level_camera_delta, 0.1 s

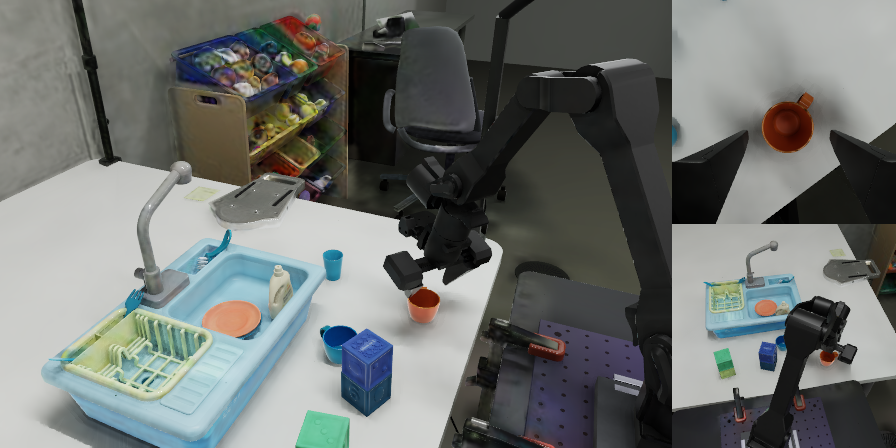R 162 565 758, -14 96 25, 88 1 47, 77. Camera 637, 0 50 87, 100 0 0

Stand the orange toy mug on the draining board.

R498511501500500500501
